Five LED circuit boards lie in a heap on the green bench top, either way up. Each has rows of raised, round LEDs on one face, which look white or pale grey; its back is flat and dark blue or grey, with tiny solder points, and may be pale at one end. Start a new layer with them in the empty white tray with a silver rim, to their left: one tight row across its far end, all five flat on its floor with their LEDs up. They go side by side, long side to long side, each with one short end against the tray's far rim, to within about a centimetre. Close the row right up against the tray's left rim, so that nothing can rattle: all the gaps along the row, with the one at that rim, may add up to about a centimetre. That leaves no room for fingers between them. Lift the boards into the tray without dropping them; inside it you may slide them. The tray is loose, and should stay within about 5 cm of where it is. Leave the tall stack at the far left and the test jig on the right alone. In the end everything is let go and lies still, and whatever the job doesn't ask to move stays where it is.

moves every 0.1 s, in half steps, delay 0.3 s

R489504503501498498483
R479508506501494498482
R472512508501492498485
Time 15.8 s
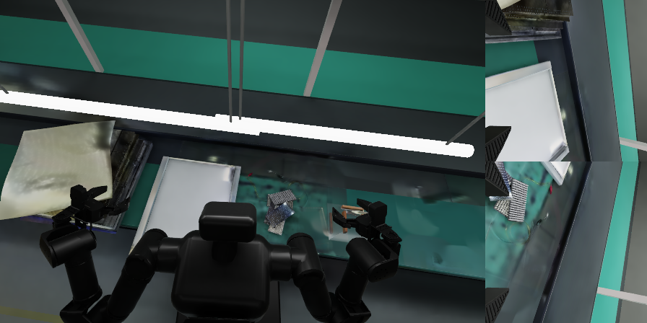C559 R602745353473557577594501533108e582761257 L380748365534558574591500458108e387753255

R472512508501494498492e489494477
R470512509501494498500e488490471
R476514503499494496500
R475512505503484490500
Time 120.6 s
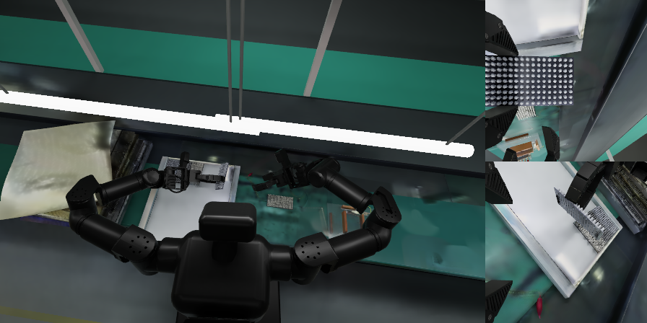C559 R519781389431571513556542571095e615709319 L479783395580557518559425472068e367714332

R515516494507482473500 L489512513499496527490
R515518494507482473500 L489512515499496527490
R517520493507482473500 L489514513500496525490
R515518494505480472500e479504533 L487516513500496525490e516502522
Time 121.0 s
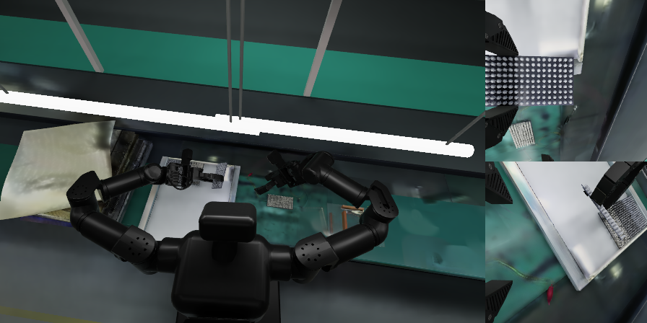C559 R523784388446583511555526580095e612707324 L475787398566572520575438475068e369712335

R517520493503480472500e474506534 L485516514499496527490
R511518493502480473500 L489514515499496527490
R515520492502480473500 L488514517499496527490
R515518492501480473500 L486514517499496527490
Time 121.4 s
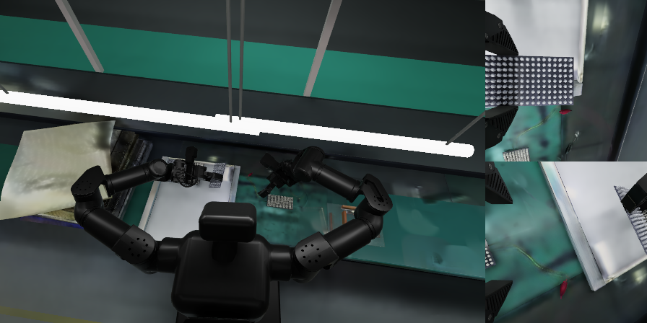C559 R528789387463592508548512587095e608706330 L472791400550584522586454478068e372711339

R518520491499480472500 L484516518499496527490
R515518492498478474500 L486516517499494527490
R510512495499486485500 L492508512499496515490e518508516
R510510495499488485500 L492508510499498515490e518510514
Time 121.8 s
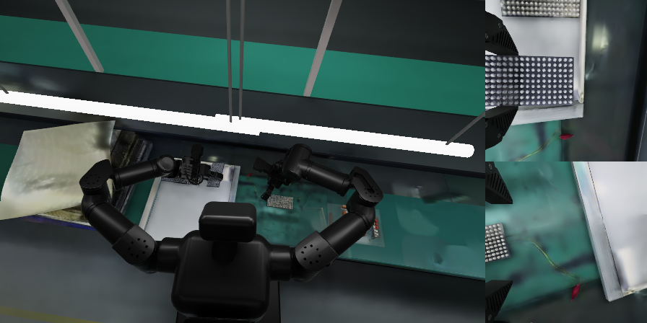C559 R532793385480598505537503593095e603706337 L469794403531592522594473481068e377710345

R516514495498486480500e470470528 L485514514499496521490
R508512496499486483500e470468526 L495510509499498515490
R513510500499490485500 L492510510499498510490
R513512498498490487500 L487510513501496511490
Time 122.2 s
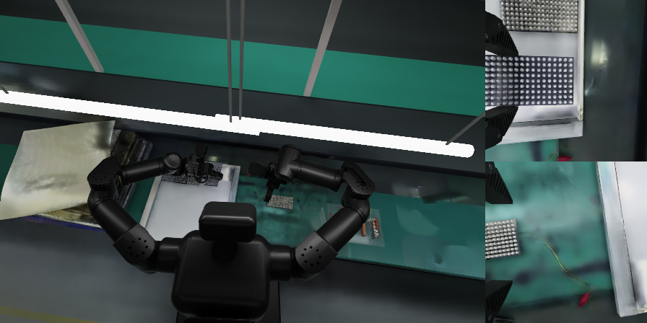C559 R535796384493600502527500596095e598704342 L467797405517596522598487484068e382711349

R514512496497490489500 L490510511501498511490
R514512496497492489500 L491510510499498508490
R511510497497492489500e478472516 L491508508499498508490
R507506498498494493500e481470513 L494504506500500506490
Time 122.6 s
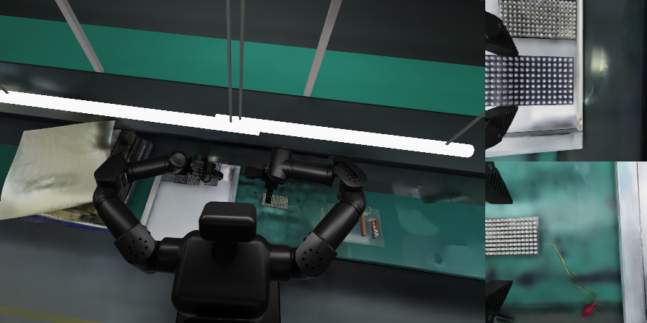C559 R537798384503600501519498598095e593699346 L465799407508597522599495485068e386711352

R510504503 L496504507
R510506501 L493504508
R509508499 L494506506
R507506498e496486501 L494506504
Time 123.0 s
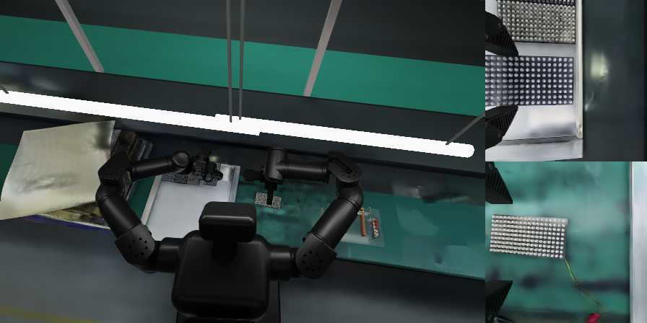C559 R539800383508600500515499599095e590696348 L464801408504597522599499486068e388711354

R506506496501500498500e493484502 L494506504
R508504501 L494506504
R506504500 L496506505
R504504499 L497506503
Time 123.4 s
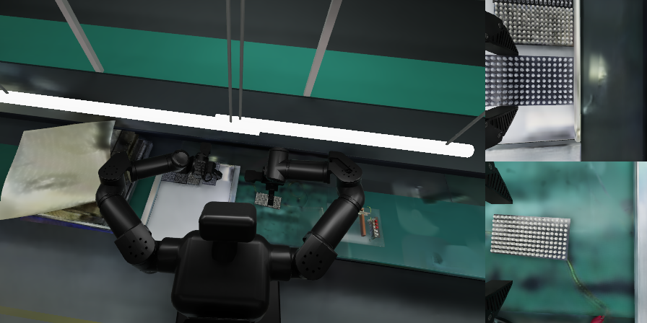C559 R540802383509600500515499599095e590695348 L463801409504597522599499486068e388711354

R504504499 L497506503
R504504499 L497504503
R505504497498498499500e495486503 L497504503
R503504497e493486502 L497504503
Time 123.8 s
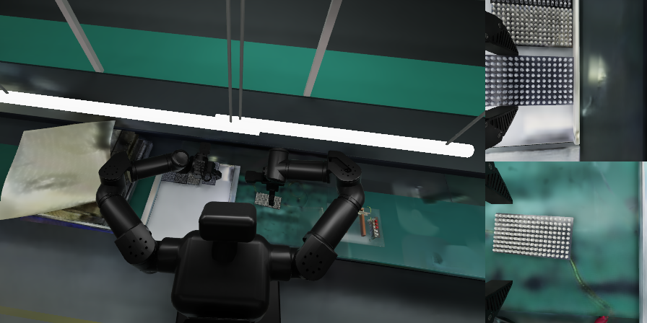C559 R541802383510600500515498599095e589694348 L463802410504597522599499486068e388711354

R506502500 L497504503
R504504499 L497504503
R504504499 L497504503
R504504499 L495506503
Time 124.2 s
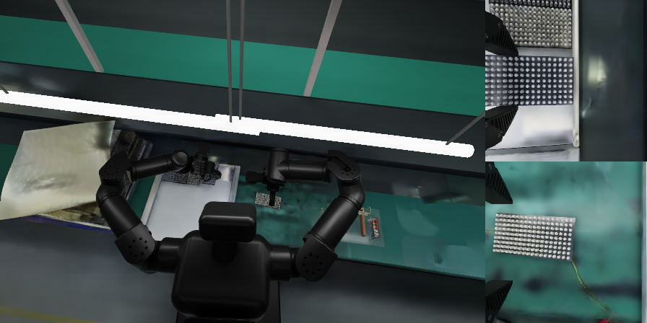C559 R542803383510600500514499599095e589692348 L462803410504597522599499486068e388712354

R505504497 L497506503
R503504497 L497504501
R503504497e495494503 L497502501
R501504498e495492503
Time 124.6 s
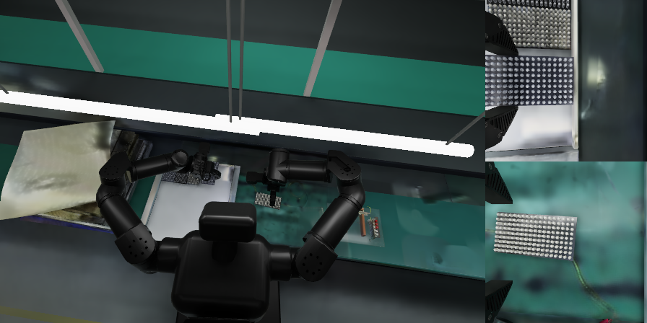C559 R542804383510600500514499599095e589692348 L462804411504597522599499486068e388712354

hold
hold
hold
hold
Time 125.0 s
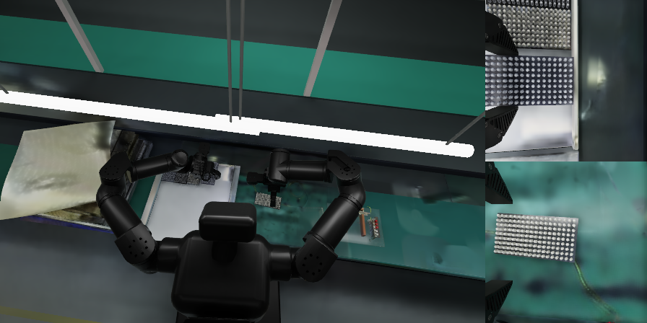C559 R543804382510600499514499599095e589692348 L461804411504597522599499486068e388712354

R489494501501502498500 L499512502
R479488499 L499522502
R470486503500502500500 L499528497
R470488501498504499500 L498528499499498502490
R472488501 L500528500
R476494503500502500500 L502522501
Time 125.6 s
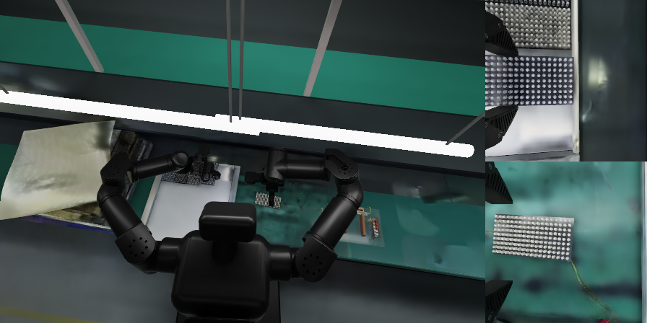C559 R540803382511599499515499599095e587691350 L461807411504597522599500486068e388713354

R482500503 L500516500
R479508499500504500500e475496511 L501512503
R475512500498506499500e470496515 L503512505
R478514503 L503512505
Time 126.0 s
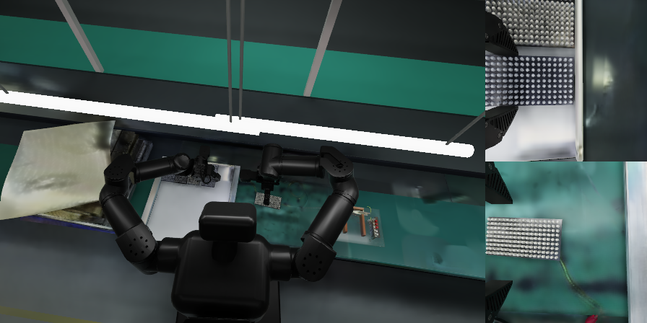C559 R536801383511599499517499598095e583691352 L461811411503598522599500486068e390715355

R478518503 L501508504500500500514
R478522497498502499500 L502502501500500500507
R477524499 L502500501500500500506
R479524499500504500500
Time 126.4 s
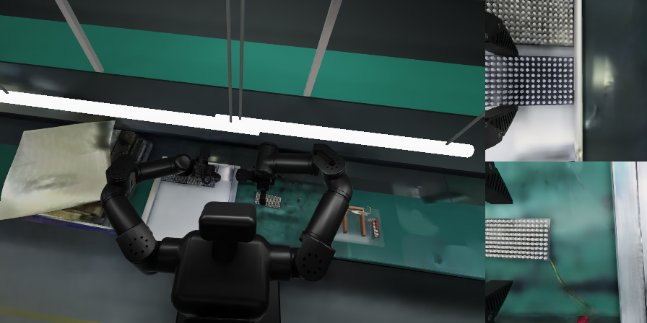C559 R531803383512599498520499598095e578692355 L461814412503598522599500487068e391716355

R486526498500502500486 L501496509496498511500
R492528498499500502486e488506504 L500494519492496525500
R499530497499500502488e491506503 L503488528491496529500
R507528498499500497495 L498490531493494529500e580502533
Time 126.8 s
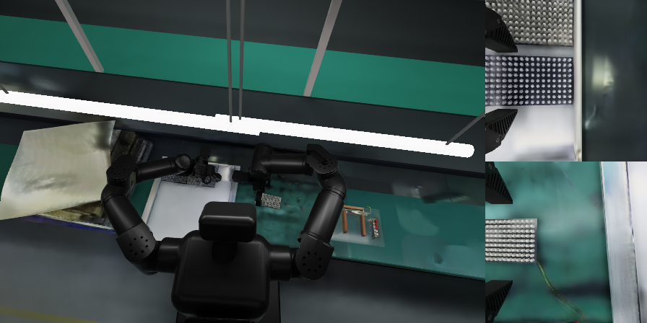C559 R528808383512599498522499598094e574695357 L461814412501598521599502487075e392716356

R502524501 L486494525496496518500e539506515
R499522497 L480498510
R501516496 L477500505
R501508496500500500476 L475500505
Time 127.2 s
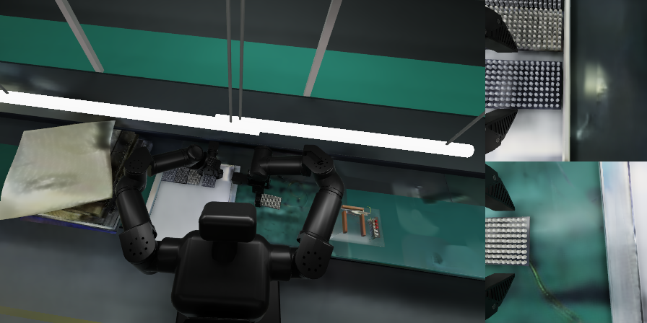C559 R527813383512599498522500598081e572697357 L460812416482597515597520489075e404715362

R501504498500500500476 L473500504
R499502497499500502480 L475500505
R499502497499500502490 L491494501
R501502498500500500490 L500490500
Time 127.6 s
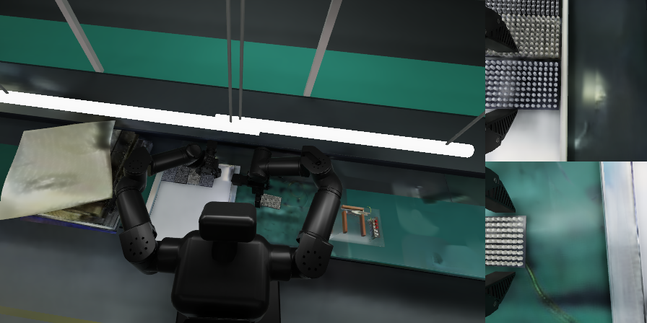C559 R527815383512599498522499598072e571698358 L457812417482597515597520489075e404715362

R501502498500500500490 L500490500
L500490500
R501490498 L500486500500500500515
R501478498 L499480502500500500515
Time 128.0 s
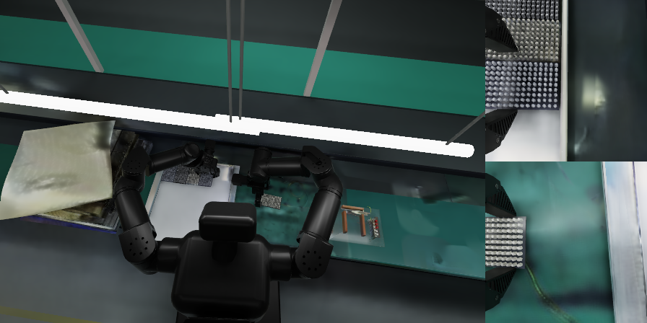C559 R527815383512599498522500598068e572698357 L456812417482597515597520489075e403714361

R500470500 L499480502500500500513
R498464508 L502480501500500500506
R500464506 L500480500
R500464506 L500478500
